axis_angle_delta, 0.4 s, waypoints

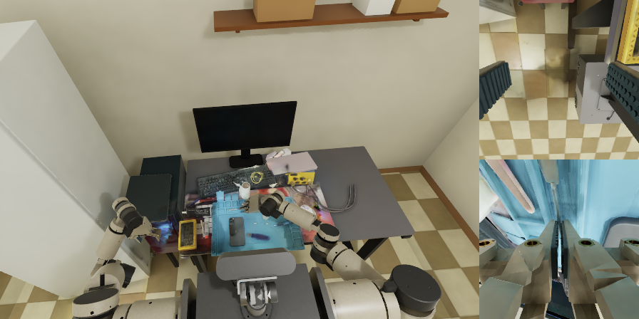R 561 -6 35, 33 51 -80, -94 13 -30, 2. L 384 438 124, -1 -4 -100, -1 -100 4, 76. Camera -122 31 1206, 66 -3 -75, -8 -100 -3

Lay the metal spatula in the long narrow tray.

right position: 0.0 0.1 -0.2; rotation: 0.17 0.16 -0.97 0.1; gripper: 1.7
